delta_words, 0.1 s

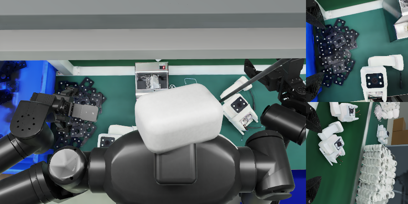R 372 1031 338, -23 58 78, 96 0 28, 92. L -278 1061 138, 4 100 5, -19 6 -98, 92. Camera 1270, 0 99 16, 100 0 0

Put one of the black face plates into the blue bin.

L right 20 down 9 near 23 tipnear 2 cw 16 tipleft 3
